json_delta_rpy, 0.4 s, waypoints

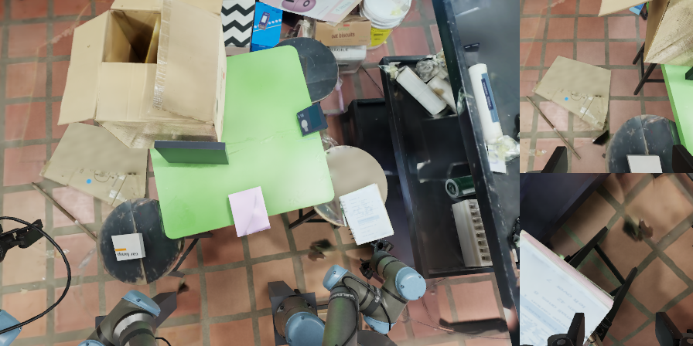R 199 -589 89, 21 -4 -98, -73 66 -18, 63. L 376 378 461, 47 1 -88, 3 -100 0, 87. Camera 286 -150 1270, 20 -7 -98, -10 -99 5

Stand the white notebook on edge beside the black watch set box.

{"right": {"position": {"x": 8.5, "y": -19.4, "z": -23.8}, "rotation": {"roll": -9.7, "pitch": -18.9, "yaw": 21.6}, "grip": 0.72}}
